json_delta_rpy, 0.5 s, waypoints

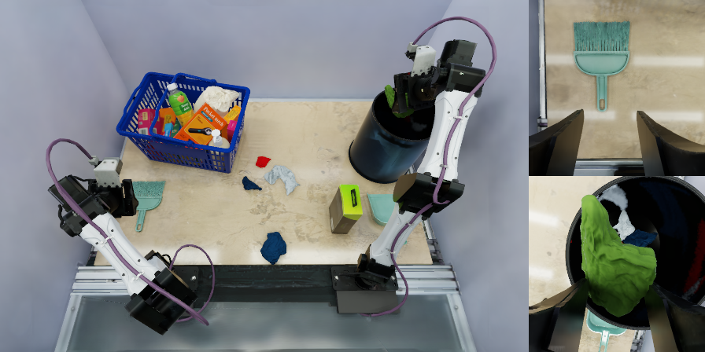R 432 -405 329, 64 9 -76, 22 -97 6, 59. L 187 406 192, 71 1 -71, 1 -100 0, 55. Camera -163 9 978, 48 -1 -88, 0 -100 1

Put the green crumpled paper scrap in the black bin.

{"right": {"position": {"x": 20.1, "y": -32.0, "z": -25.0}, "rotation": {"roll": 2.0, "pitch": -0.4, "yaw": 2.4}, "grip": 0.63}, "left": {"position": {"x": 0.1, "y": -0.1, "z": 0.1}}}
